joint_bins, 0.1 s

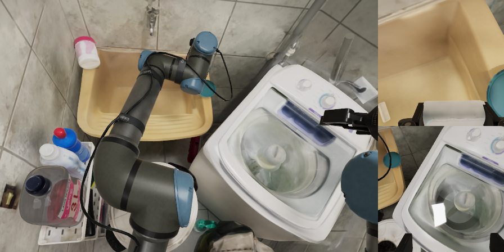R joints -81 -92 -71 -84 88 5, 607 -264 1310, 41 2 -91, 6 -100 0, 88. L joints -89 -149 -39 -65 97 1, 929 132 923, 31 11 -94, 2 -99 -11, 67. Camera 285 91 1721, 45 -3 -89, 24 -96 15

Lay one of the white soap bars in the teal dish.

128 128 128 128 128 128 255 129 128 126 129 128 128 76
